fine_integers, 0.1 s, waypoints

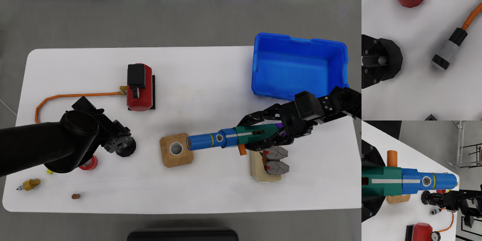R 438 -163 202, -16 78 -61, 98 20 0, 46. L 449 194 24, 0 0 -100, 72 -70 0, 13. Camera 302 -1 849, 27 1 -96, 0 -100 -1
43835,-16301,20196,-14787,-18007,-7298,4585,44880,19442,2403,-28927,-12220,-20,1307

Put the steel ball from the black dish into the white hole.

43838,-16313,20187,-14738,-18004,-7359,3504,44951,18068,7893,-28929,-12250,34,0
